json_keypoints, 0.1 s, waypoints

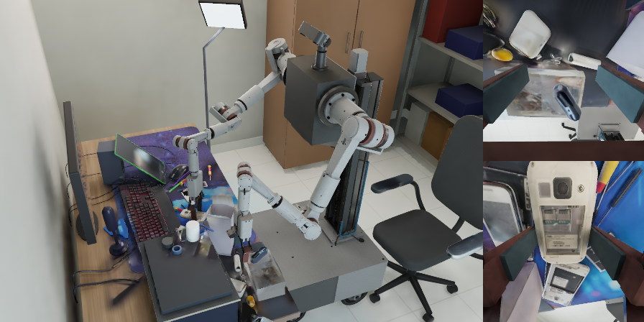R 561 82 45, 4 17 -98, -55 -82 -17, 62. L 484 407 110, 5 1 -100, 0 -100 -1, 78. Camera 867 1476 1287, -28 -78 -56, -94 34 0
{"right": {"points": [555.8, 61.3, 162.9, 583.7, 115.4, 51.8, 538.6, 48.7, 38.0]}, "left": {"points": [477.8, 405.4, 229.5, 483.6, 357.9, 109.0, 483.8, 456.1, 110.4]}}

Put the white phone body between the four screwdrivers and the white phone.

{"right": {"points": [559.4, 73.0, 160.0, 586.7, 118.7, 47.5, 543.4, 69.4, 36.6]}, "left": {"points": [477.5, 405.0, 229.4, 483.0, 357.6, 108.9, 483.4, 455.8, 110.3]}}
